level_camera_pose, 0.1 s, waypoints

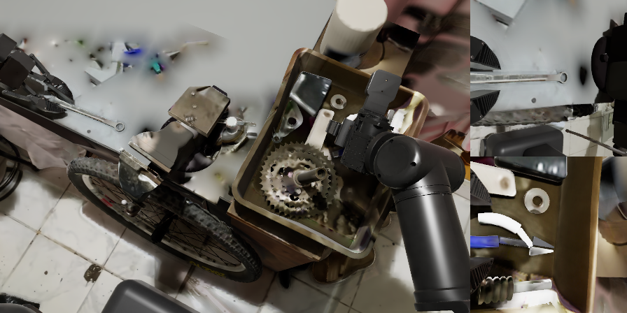R 265 800 317, 16 88 44, 94 0 -35, 61. L -390 820 395, 64 71 -29, -41 0 -91, 25. Camera 1569, 1 95 31, 100 -1 0
R566700329516588544594500465061 L403705349564571471459500409025

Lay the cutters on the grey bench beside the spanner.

R567701330516588544594500465062 L403705349564570470458500409026
